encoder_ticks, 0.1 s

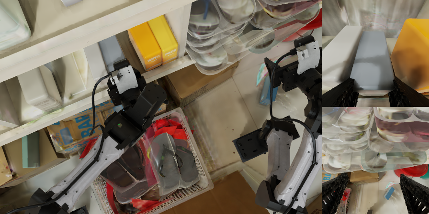R joints -44 40 67 -69 -35 -28, 191 -416 650, 83 0 -55, -1 -100 -1, 94. L joints -64 112 97 -29 -53 -39, 345 -14 578, 91 -3 -42, -2 -100 3, 44. Camera 56 -10 1558, 15 -6 -99, -40 -92 0
1546,2508,2807,1264,1650,1731,94,1325,3317,3147,1721,1443,1600,44

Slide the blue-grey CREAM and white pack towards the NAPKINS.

1546,2508,2807,1264,1650,1731,94,1345,3274,3096,1708,1434,1609,0
